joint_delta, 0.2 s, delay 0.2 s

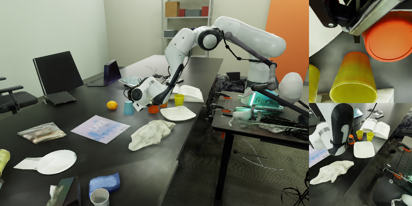R joints 26 69 -5 -77 -55 107 -37, 632 48 55, 8 -86 -51, 100 10 -1, 65. Camera 98 1264 614, 37 -85 -38, -92 -39 -1

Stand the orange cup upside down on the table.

R498498501499500503499460
